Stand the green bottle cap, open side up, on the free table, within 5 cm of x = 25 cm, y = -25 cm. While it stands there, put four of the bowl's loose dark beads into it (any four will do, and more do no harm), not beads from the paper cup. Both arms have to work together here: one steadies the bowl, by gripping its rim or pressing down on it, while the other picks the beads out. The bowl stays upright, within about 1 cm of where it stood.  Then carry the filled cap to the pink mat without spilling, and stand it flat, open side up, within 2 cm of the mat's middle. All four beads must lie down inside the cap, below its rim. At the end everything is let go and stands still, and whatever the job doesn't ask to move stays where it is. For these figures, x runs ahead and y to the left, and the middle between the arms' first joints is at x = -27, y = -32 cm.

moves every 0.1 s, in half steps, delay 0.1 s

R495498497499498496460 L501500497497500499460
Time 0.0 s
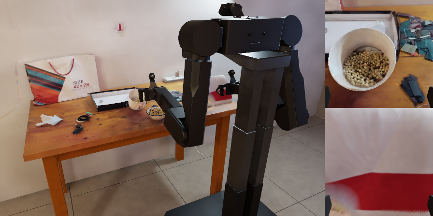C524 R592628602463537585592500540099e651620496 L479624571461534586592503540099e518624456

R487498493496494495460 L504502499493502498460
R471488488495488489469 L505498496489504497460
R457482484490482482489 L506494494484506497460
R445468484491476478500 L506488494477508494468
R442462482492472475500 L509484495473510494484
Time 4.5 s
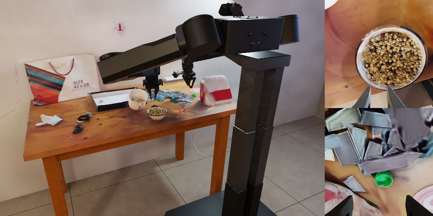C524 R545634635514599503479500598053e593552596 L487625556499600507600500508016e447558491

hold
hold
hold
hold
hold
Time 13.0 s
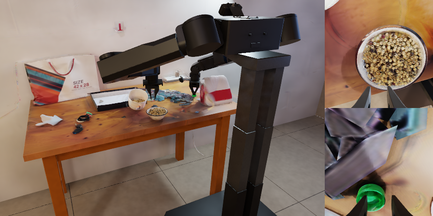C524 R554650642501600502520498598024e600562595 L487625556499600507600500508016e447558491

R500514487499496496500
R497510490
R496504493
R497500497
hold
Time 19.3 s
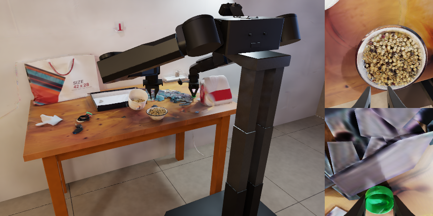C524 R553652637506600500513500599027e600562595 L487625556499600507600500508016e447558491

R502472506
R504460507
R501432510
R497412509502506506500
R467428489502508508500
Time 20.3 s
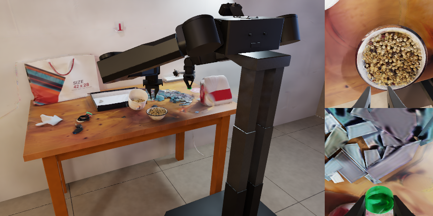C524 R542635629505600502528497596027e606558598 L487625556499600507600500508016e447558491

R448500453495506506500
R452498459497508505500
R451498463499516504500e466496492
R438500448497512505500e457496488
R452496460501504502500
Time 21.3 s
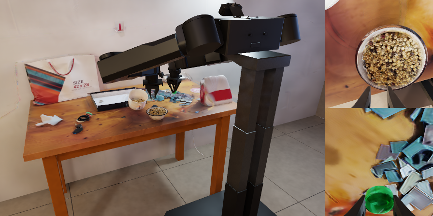C524 R517635609500600502545498589027e589561592 L487625556499600507600500508016e447558491

R459514469499518503500e456500478
R458514467499514503500e453496477
R464524473
R481536491502506499500
R499538504499510498500
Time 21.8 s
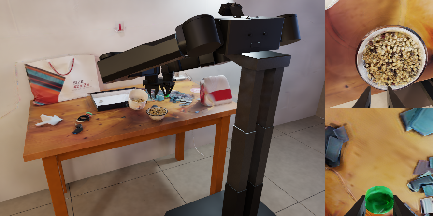C524 R506639601497600502553500585027e579563586 L487625556499600507600500508016e447558491

R506542500497506497500
R506534505
R504530505
R505526503
R505522503
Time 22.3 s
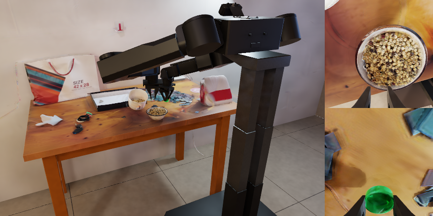C524 R506646601498600501555500584027e576566583 L487625556499600507600500508016e447558491

R505520503
R503516501
R504516501
R503516503
R503516503
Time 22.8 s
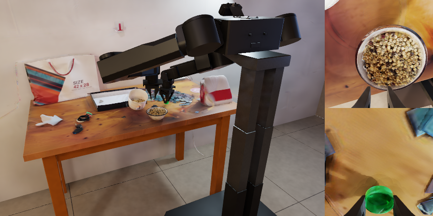C524 R506649601498600501555500584027e575567582 L487625556499600507600500508016e447558491

R505514503
R504510501
R503506501
R503504501
R503504501
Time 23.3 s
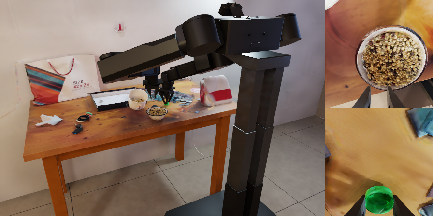C524 R506651601498600501555500583027e575568581 L487625556499600507600500508016e447558491

R503504501
R503504501
hold
hold
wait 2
R500500500500500500515
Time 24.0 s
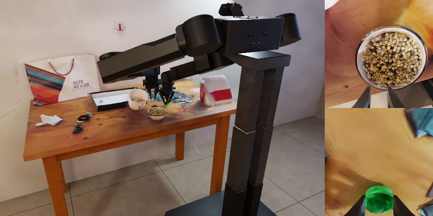C524 R507651602498600501555500583027e575568581 L487625556499600507600500508016e447558491

R500500500500500500515
R500494500500500500509
R500488500
R500480500
R501472502
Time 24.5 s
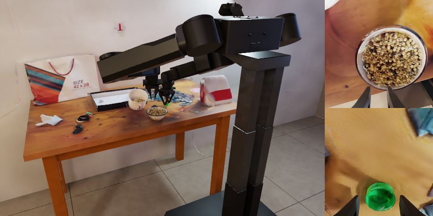C524 R506651601498600501555500583041e575568581 L487625556499600507600500508016e447558491

R504456505500504506500
R509438514502508512500
R509438501502512518500
R504448480499516523500
R502466451496518528487
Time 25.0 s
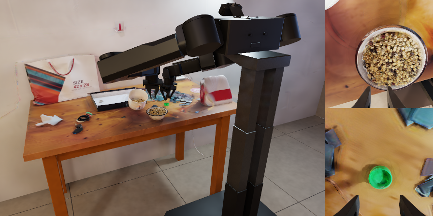C524 R507642600492600503562503578041e583568586 L487625556499600507600500508016e447558491

R506482437493522531487
R514496431491522532493
R513494435493522531500
R511486440495522531500
R509484441496524533500
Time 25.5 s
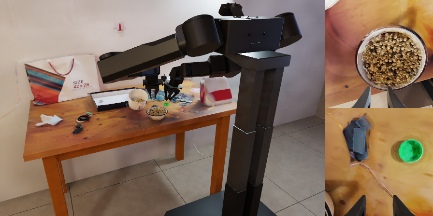C524 R508639586467594506575522562027e596581585 L487625556499600507600500508016e447558491

R511486442496524533500
R516490443495524531500
R517488447495526531500
R516488449495526531500e546586419
R511490469496516520500e533556444
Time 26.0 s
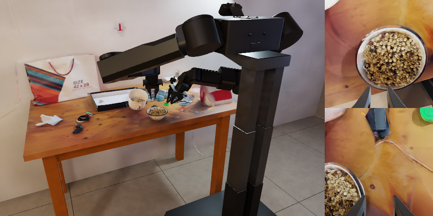C524 R510638571443581516578546542027e607602570 L487625556499600507600500508016e447558491

R508492470495512516500
R498478480500514519500
R501480468496514520500
R503492470496510514500
R502488485499508511500
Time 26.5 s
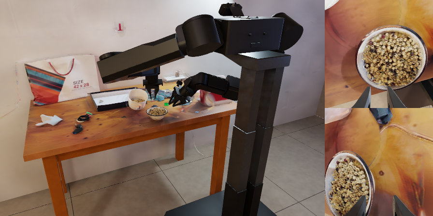C524 R512638563436574520576557532027e612613557 L487625556499600507600500508016e447558491

R500484494501508510500
R498484492500508513500
R502490485497508511500
R503492491499508509500
R501486496500506508500
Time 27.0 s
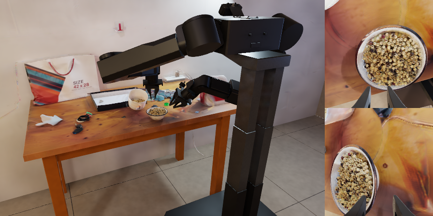C524 R512638560433570524574561528027e614617550 L487625556499600507600500508016e447558491

R499486496500506508500
R499488498500504506500
R500490500
R500490508
R500488508
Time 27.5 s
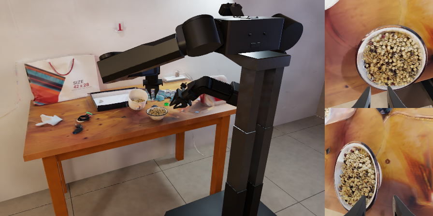C524 R512637558431568525573564526027e615618546 L487625556499600507600500508016e447558491

R500488508
R500490508
R500492508
R500496506
R501496504
hold
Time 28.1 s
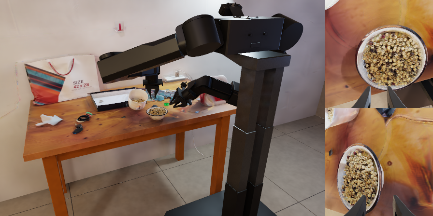C524 R512636559431567526572564525027e615618546 L487625556499600507600500508016e447558491

hold
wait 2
R497506503
R493510504
R489516504
R484522503
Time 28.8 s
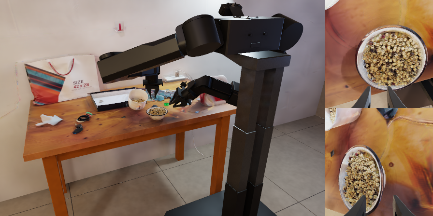C524 R512637560430567526572565526027e615619546 L487625556499600507600500508016e447558491

R480522502
R480522502
R482520503
R484518501
R485510500
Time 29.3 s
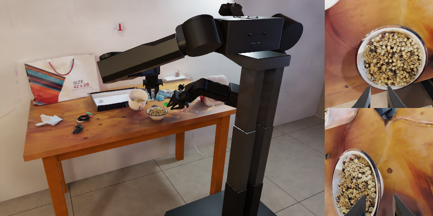C524 R508641561431567527572564526027e613619545 L487625556499600507600500508016e447558491

R487508500
R484508503
R484510503
R486510502
R488508502e490492514
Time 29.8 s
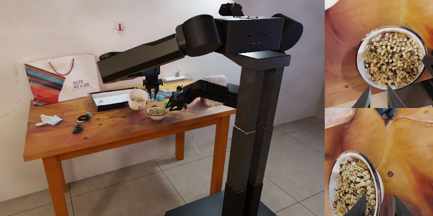C524 R506643561431567527572564526027e612618545 L487625556499600507600500508016e447558491

R487506500e490492514
R490502503
R497506497
R498508494
R498506494
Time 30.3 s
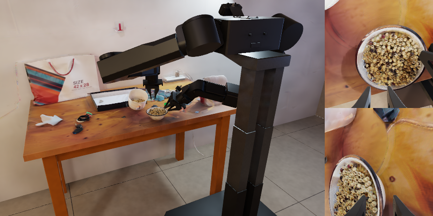C524 R505643562431567527572565525027e611618547 L487625556499600507600500508016e447558491

R497504497
R497502497
hold
R497498499
R497498499
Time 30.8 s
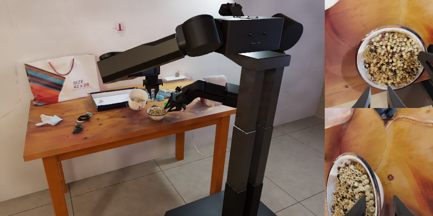C524 R505644562431567526572564525027e610618547 L487625556499600507600500508016e447558491

hold
R499498498 L501504497500504500500
R501496497 L501510497500506500500
R501496497500500500493 L501524489498512501500
R499496498500500500493 L500538481498520501500
R499498498500500500489 L492548480497522503500e498496494
R497496499501500502493 L490552474494518502500e498498494
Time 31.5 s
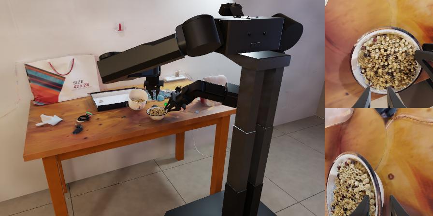C524 R505644562431568526573564525019e610618547 L489628556501600510600499494016e447558491

L491542478494514502500
R500498500500500500495e501496510 L492532488498506501500
R502498499500500500495e502496512 L491530492
R501496504 L495532489496502501500
R504500505 L498530488
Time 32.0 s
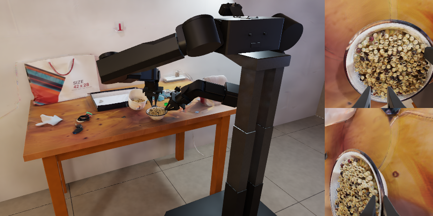C524 R504643561430567525572565525007e610617548 L488636554502600509599500485016e447558490

R506502505 L499528490
R506502505 L501524491
R506502505 L503524491
R503504503 L504526492
R503502503 L506524494
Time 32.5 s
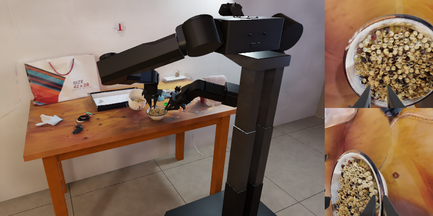C524 R504643561431567526572565525007e610617548 L487639553501600509599500485016e447559490

R501502502500500500492 L506518494
R500502500500500500492 L507512496
L505512494
L505512494
L505510494
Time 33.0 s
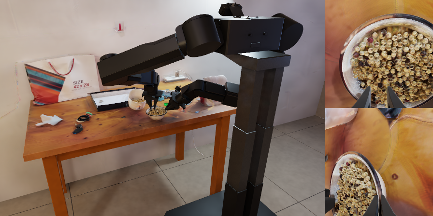C524 R504643561430567526572565525003e610617548 L487640553501600508599500485016e448560491

L503504497
hold
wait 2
L499506498
L499512496
L499516496
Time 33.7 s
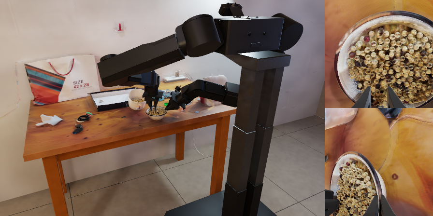C524 R504643561430567526572565525003e610617548 L487641552501600508599500485016e448560491

L499516498
L500510500
L500508500
L498506501
L498504501500502500489
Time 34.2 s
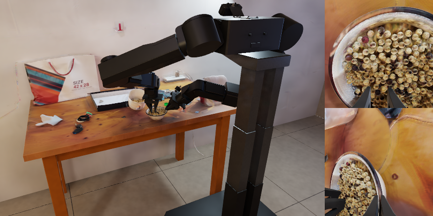C524 R504643561430567526572565525003e610617548 L487644552501600507599500485016e448562491

L500502500500502500489
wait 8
L500494500
L500488500
L501470502
L498454501500498500500
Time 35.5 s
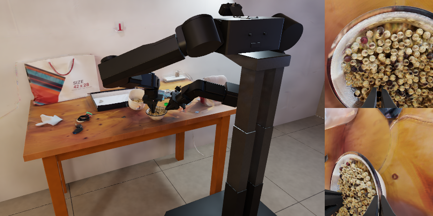C524 R504643561430567526572565526003e610617548 L487644551501600506599500484004e448562491

L508450525504496499500
L512456545504494501500
L523470566504496499500
L534478584505498496500
L519484574506494498500
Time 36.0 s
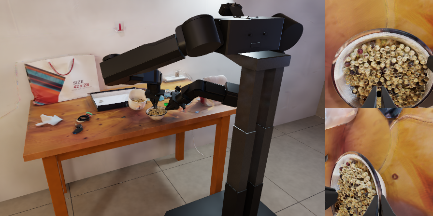C524 R504643561430567526572565526003e610617548 L491639558500600505599500486004e450561497

L512486572504492501500
L514488573502492499500
L522486585504494499500
L515482560504496499500
L508484558502494499500
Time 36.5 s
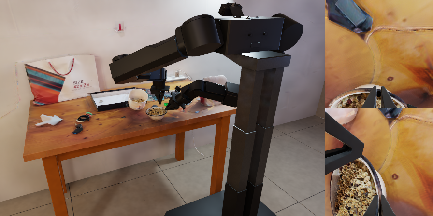C524 R504643561430567526572565526003e610617548 L498639575500600507599500489004e458564512

L508486567502492499500
L520484586504492499500
L519482561504494499500
L510484558502494499500
L508488565502492499500e532484549
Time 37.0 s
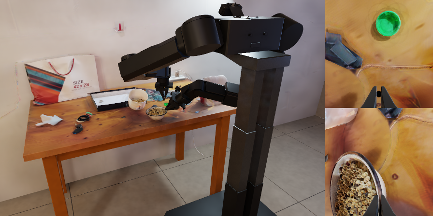C524 R504643561430567526572565526003e610617548 L502639587500600506600501493004e465565523

L516486579504490499500
L516500566
L507520544
L496524528498492501500
L497516518498492501500
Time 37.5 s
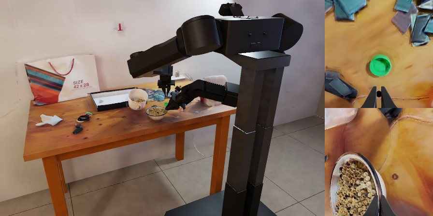C524 R504643561430567526572565526003e610617548 L505641602499600508600501497004e473565532

L502520506
L502522499
L500524494
L501520496
L504518499
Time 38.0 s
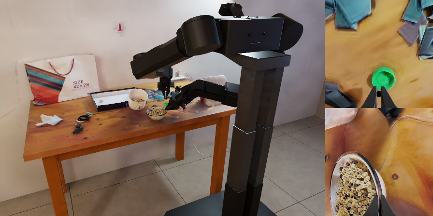C524 R504643561430567526572565526003e610617548 L505645603498600508600502499004e476567534

L504512499
L503512497
L501514497
L503514497
L503508497
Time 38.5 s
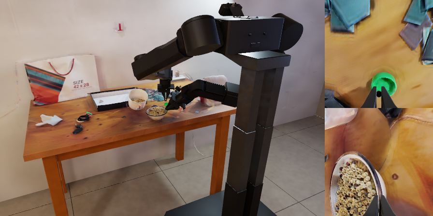C524 R504643561430567526572565526003e610617548 L505648603498600508600502499004e477568534

L504502499
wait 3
L501502497
L503504497
L503504497
L501504497
L502504499
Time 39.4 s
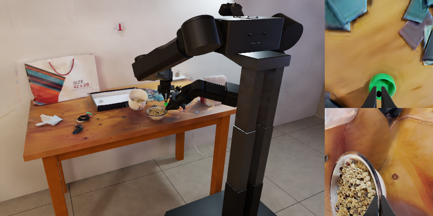C524 R504643561430567526572565526003e610617548 L505649602499600507600501499004e477569534

L501504497
L499504498
L500500500499498498514
L500496500499498498514
L500488500500498500510
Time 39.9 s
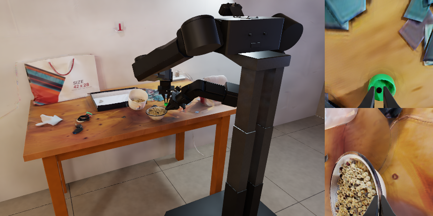C524 R504643561430567526572565526003e610617548 L506649602499600507600501499016e477569534

L500480500
L501454502
L503434501
L487428485
L477432467506500498500
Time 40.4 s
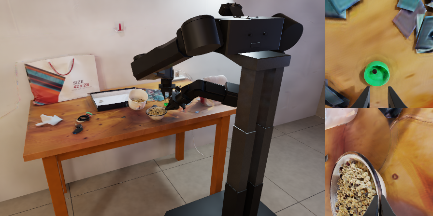C524 R504643561430567526572565526003e610617548 L506642600499600506600501500018e474567531

L476458443
L478474436
L484484436504500499500
L485490431
L485496425
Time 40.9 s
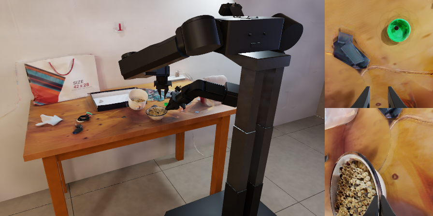C524 R504643561430567526572565526003e610617548 L500637585499600507600501503018e463563521

L481494424
L488492454
L490492453502500499500
L486494442
L478496423
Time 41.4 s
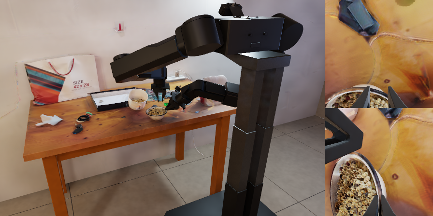C524 R504643561430567526572565526003e610617548 L496637571500600507600500503018e456563509

L480496448
L492494461502500499500
L495494464
L488496454
L482494462
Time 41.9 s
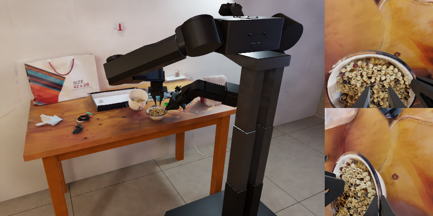C524 R504643561430567526572565526003e610617548 L493637561500600507600499504018e452563500

L495494478
L500502485
L498508488
L493512485499498503500
L491510484
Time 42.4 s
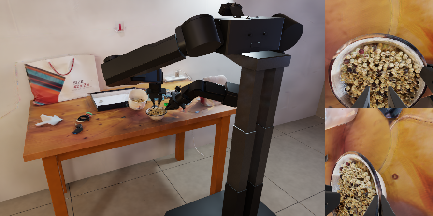C524 R504643561430567526572565526003e610617548 L491639556500600507600500505018e450562496

L494508487
L493510490
L492512494
L492510494
L491504497
